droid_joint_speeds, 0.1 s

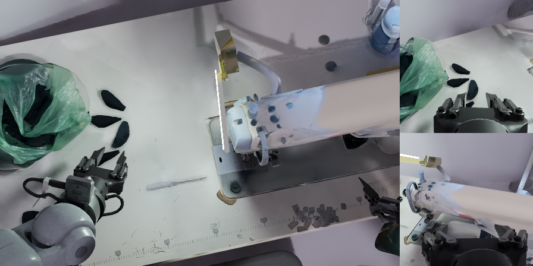R joints 43 -60 -106 139 41 -20 -15, 304 -334 237, 79 20 -58, 27 -96 3, 89. L joints 0 -36 77 -109 -83 7 -38, 476 119 87, 66 -29 -70, -41 -91 -1, 39. Camera 92 32 1321, 30 -7 -95, -22 -98 0

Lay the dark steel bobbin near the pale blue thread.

[-0.16, 0.51, -0.01, -0.06, 0.27, 0.10, 0.36, 0.00, 0.00, 0.00, 0.00, 0.00, 0.00, 0.00, 0.00, 0.55]
